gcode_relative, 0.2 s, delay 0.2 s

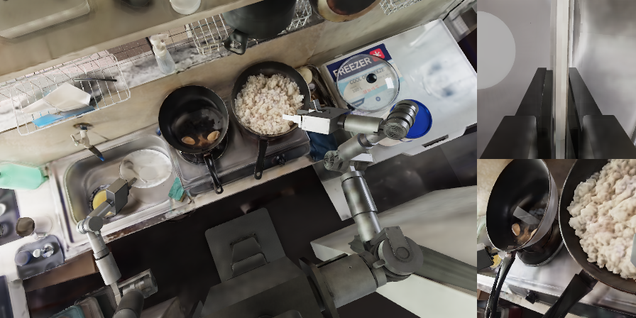R 505 -326 557, 61 55 -57, 16 -79 -59, 80. L 598 377 123, 52 -56 -65, 44 -47 76, 4. Camera 276 -40 1353, 19 -7 -98, -36 -93 0

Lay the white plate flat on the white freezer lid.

T1 G91 G1 X11.7 Y-16.7 Z3.8 A9.1 B0.4 C-2.9 S80.0
T2 G91 G1 X0.0 Y0.0 Z0.0 A0.0 B0.0 C0.0 S0.0
